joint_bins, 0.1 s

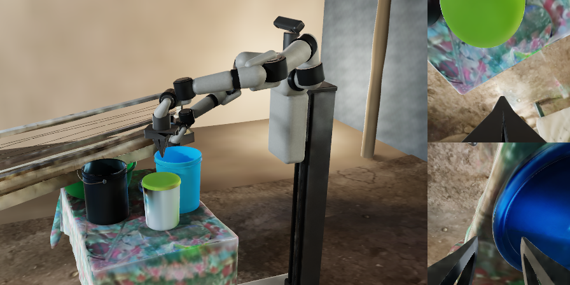R joints -2 59 -23 -116 -45 3 -76, 390 -248 47, 0 -1 -100, 90 44 0, 41. L joints -78 35 -69 -65 -5 -10 -78, 543 206 311, 1 -1 -100, -87 49 -1, 0. Camera 880 1716 912, -30 -89 -34, -95 32 0

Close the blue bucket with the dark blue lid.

128 127 128 130 127 127 129 119 128 128 128 128 128 128 128 0
